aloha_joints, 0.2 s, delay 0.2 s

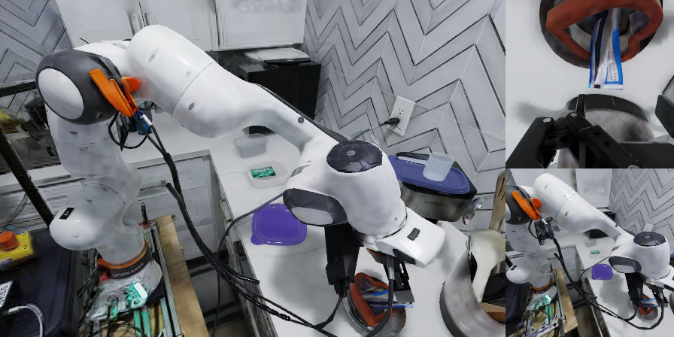R joints -32 9 -8 -118 20 155 -21, 529 -437 116, 41 -21 -89, 57 82 7, 70. Camera 139 -568 602, 35 74 -57, 90 -44 -2
[-0.563, 0.166, -0.143, -2.063, 0.358, 2.698, -0.364, 0.80]

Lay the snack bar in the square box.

[-0.561, 0.191, -0.163, -2.019, 0.315, 2.645, -0.303, 0.79]
